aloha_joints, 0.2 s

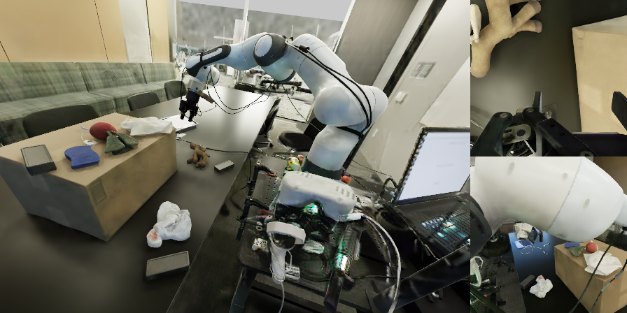R joints -43 63 25 -60 2 113 -23, 696 -277 253, 8 41 -91, 13 90 41, 75. Camera 195 564 627, 17 -84 -52, -95 -29 15
[-0.752, 1.102, 0.431, -1.042, 0.035, 1.973, -0.394, 0.86]

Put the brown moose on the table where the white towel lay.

[-0.733, 1.023, 0.320, -1.284, -0.064, 2.276, -0.307, 0.86]
